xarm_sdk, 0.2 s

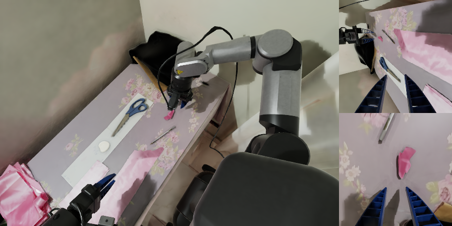R 359 -317 41, -5 15 -99, 98 19 -2, 38. L 366 118 133, 3 -82 -58, -12 57 -81, 34. Camera 192 5 757, 22 -33 -92, -82 -57 1
right.set_servo_cartesian([359.1, -316.9, 40.6, -179.0, -9.0, 100.7])
right.set_gripper_position(314)
left.set_servo_cartesian([366.1, 117.7, 133.4, -125.5, -4.9, -174.7])
left.set_gripper_position(279)

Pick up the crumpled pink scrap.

right.set_servo_cartesian([360.6, -306.0, 39.4, -179.5, -9.4, 98.3])
right.set_gripper_position(316)
left.set_servo_cartesian([365.6, 117.6, 134.2, -125.3, -4.9, -174.8])
left.set_gripper_position(281)
